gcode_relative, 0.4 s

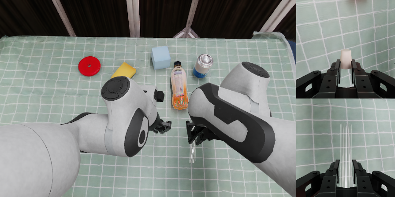R 386 -164 109, -36 24 -90, 4 97 24, 19. L 412 -36 105, -5 -35 -94, -11 -93 35, 15. Camera 244 -5 843, 36 2 -93, 8 -100 1

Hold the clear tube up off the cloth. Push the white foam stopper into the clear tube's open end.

T1 G91 G1 X20.9 Y12.2 Z8.5 A3.4 B0.0 C-16.3 S0.0
T2 G91 G1 X-45.7 Y-6.9 Z7.3 A-5.2 B0.3 C-11.2 S0.2
